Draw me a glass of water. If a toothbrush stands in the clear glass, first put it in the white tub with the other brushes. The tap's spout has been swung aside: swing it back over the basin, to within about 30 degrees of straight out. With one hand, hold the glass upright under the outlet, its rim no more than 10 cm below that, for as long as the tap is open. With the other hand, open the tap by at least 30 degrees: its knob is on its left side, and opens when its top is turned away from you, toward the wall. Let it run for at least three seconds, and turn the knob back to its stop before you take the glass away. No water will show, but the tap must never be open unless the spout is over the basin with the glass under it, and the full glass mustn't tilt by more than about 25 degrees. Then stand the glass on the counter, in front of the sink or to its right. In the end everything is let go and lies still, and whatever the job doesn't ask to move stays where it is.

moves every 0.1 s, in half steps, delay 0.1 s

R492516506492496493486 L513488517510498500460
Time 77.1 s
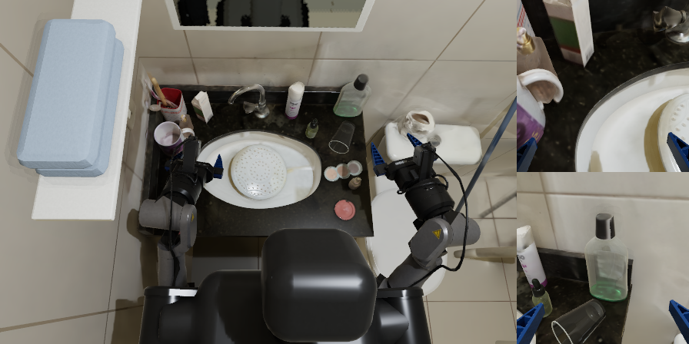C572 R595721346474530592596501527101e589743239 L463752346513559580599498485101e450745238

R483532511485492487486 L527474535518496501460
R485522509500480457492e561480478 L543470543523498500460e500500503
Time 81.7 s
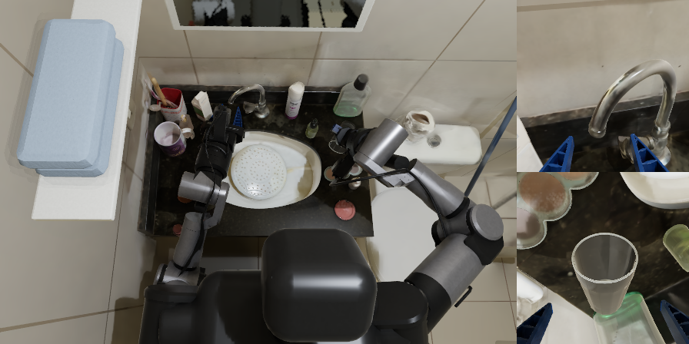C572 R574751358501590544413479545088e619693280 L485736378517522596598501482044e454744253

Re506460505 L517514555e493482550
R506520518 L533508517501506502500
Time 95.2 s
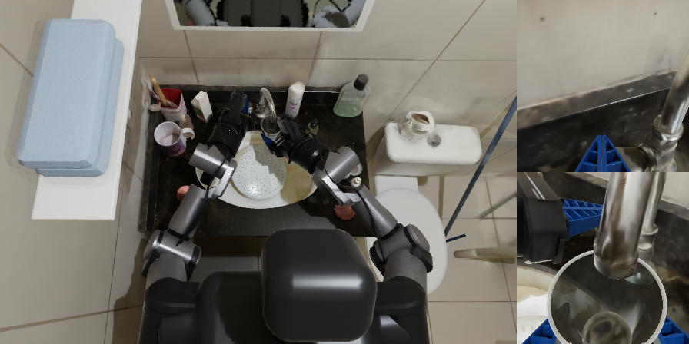C572 R514758370442550565574500567060e595728273 L495756394527534590596500471000e449735272

L499512496
L499512496
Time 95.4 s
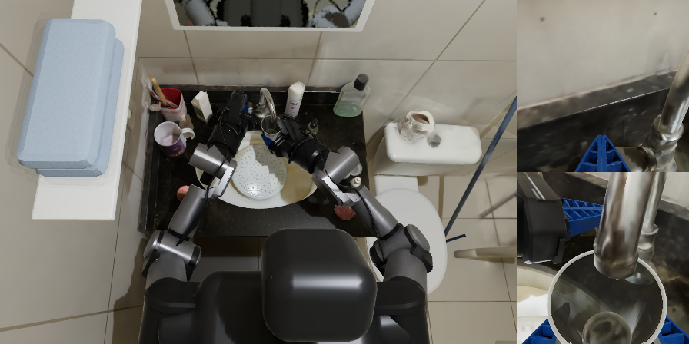C572 R514758370442550565574500567060e595728273 L495756394527534590596500471000e449735272

L499512496
L499512496
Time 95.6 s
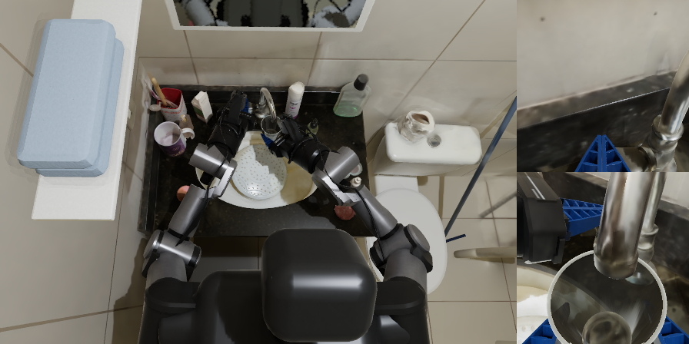C572 R514758370442550565574500567060e595728273 L495756394527534590596500471000e449735272

L499512496
L499512496
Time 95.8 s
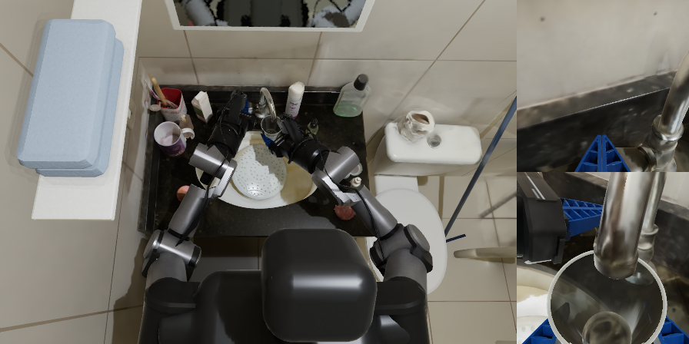C572 R514758370442550565574500567060e595728273 L495756394527534590596500471000e449735272

L499512496
L499512496
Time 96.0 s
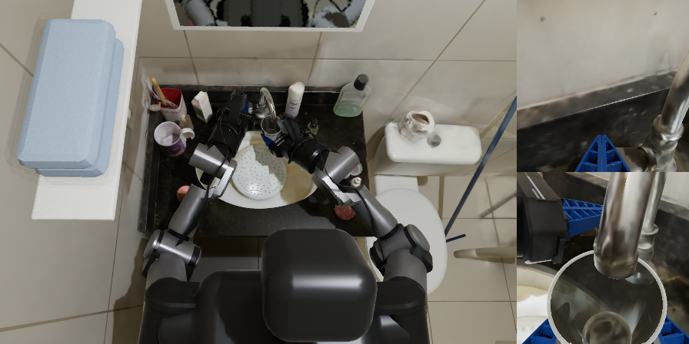C572 R514758370442550565574500567060e595728273 L495756394527534590596500471000e449735272

L499512496
L499512496
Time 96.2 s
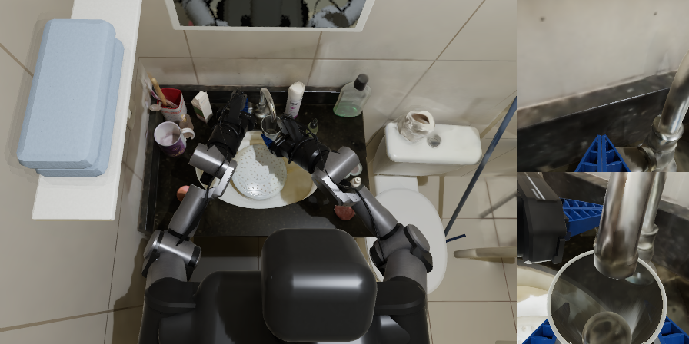C572 R514758370442550565574500567060e595728273 L495756394527534590596500471000e449735272

L499512496
L499512496
